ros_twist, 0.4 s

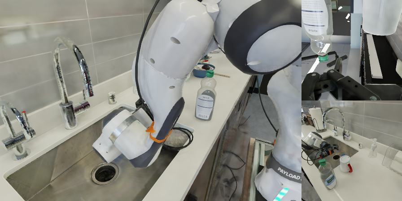R 450 -66 131, -16 -97 19, 99 -17 0, 88. Camera 172 549 477, 43 -77 -48, -87 -49 0

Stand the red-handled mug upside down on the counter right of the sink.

twist: {linear: {x: 0.002, y: 0.001, z: 0.000}, angular: {x: 0.00, y: -0.01, z: 0.00}}
gripper: {position: 0.088}
